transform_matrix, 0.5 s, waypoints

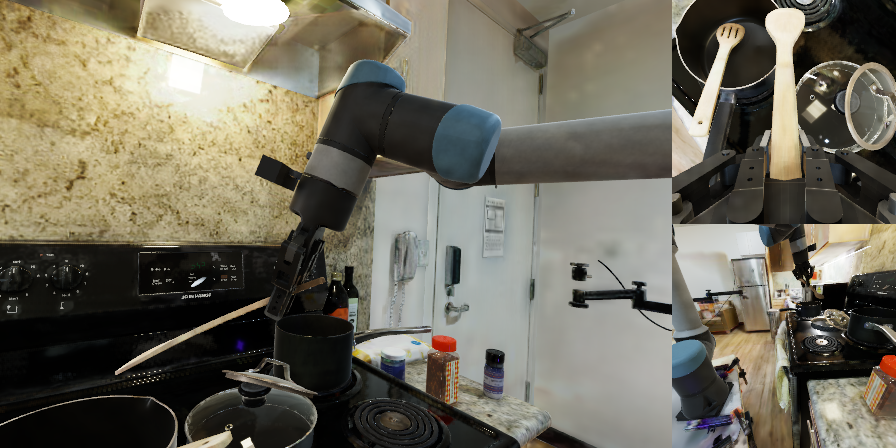R 454 392 238, 25 25 -94, 72 -70 0, 21. Camera 75 600 332, 80 -60 1, -60 -80 5
matrix: 0.650 0.718 0.249 0.454 0.672 -0.696 0.250 0.392 0.353 0.005 -0.935 0.238; gripper: 0.021

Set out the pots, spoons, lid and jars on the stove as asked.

matrix: 0.640 0.723 0.260 0.446 0.675 -0.690 0.261 0.464 0.368 0.009 -0.930 0.136; gripper: 0.000
